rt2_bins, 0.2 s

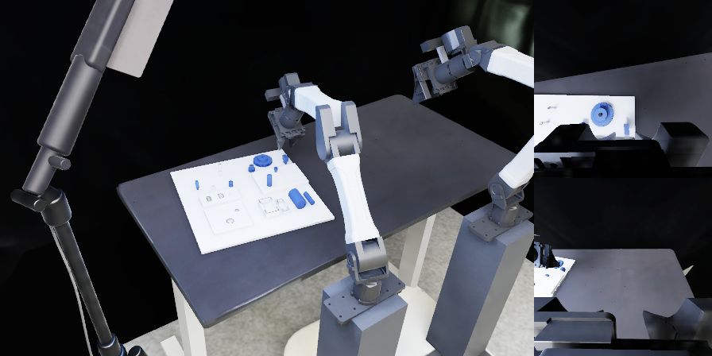R 339 -251 234, 76 0 -64, 1 -100 0, 74. L 549 106 76, 56 -8 -82, -15 -99 0, 36. Camera -520 848 886, 69 -43 -58, -53 -85 0

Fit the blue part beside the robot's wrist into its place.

0 128 128 128 128 128 128 0 128 128 128 128 128 128 131
